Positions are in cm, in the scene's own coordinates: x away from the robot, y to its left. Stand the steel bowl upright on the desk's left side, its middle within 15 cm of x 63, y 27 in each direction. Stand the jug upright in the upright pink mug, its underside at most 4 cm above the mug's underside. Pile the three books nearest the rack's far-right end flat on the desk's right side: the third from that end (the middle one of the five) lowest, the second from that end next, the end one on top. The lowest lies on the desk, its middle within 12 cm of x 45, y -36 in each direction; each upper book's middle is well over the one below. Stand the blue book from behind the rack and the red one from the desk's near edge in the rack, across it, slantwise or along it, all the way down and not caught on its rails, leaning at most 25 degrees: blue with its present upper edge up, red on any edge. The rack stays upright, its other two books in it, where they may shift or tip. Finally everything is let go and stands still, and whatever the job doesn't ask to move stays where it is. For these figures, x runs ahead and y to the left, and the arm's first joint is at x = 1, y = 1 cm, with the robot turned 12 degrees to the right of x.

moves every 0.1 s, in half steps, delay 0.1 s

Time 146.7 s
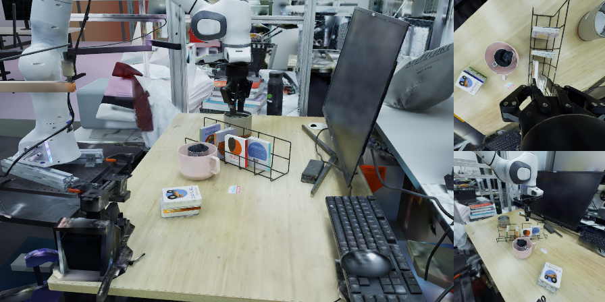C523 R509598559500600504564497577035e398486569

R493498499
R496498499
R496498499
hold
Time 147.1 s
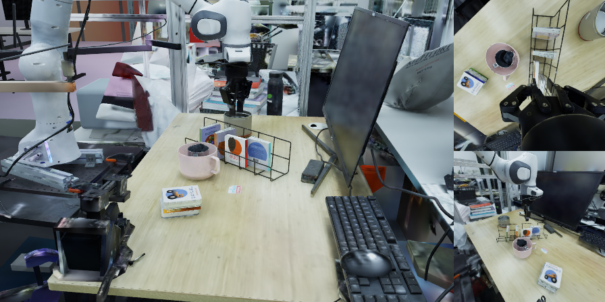C523 R508598559500600503564498576035e398486569

hold
hold
hold
hold
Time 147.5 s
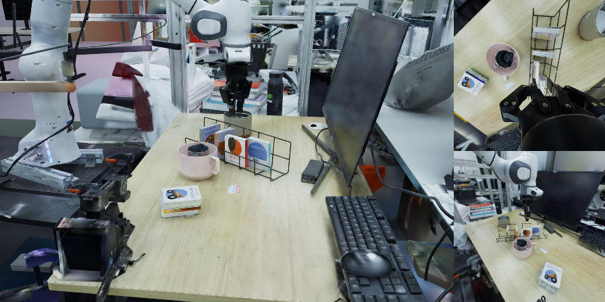C523 R508598559500600503565498576035e398486569

hold
hold
hold
hold
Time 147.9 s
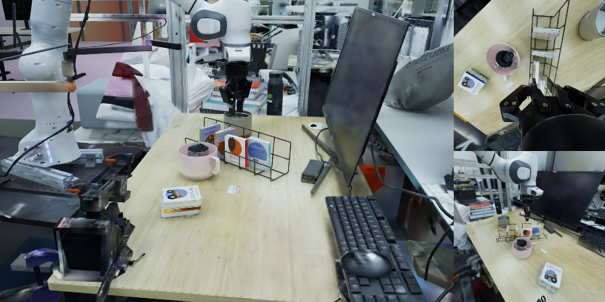C523 R508598559500600503565498576035e398486569

hold
hold
hold
hold
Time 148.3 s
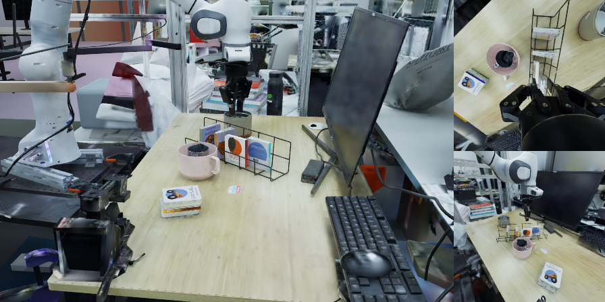C523 R508598559500600503565498576035e398486569

done
